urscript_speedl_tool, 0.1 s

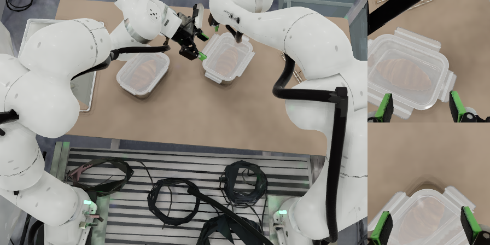R 175 1006 782, -1 100 6, 98 0 22, 81. L 85 968 661, 74 66 -10, -12 -1 -99, 68. Camera 1114, 1 93 37, 100 -1 0

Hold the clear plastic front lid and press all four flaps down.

speedl(in_tool([0.000, 0.000, 0.022, 0.00, 0.00, 0.00]), a=5) # right
rq_move(0) # right
speedl(in_tool([0.006, -0.001, 0.007, 0.03, 0.07, -0.01]), a=5) # left
rq_move(41) # left
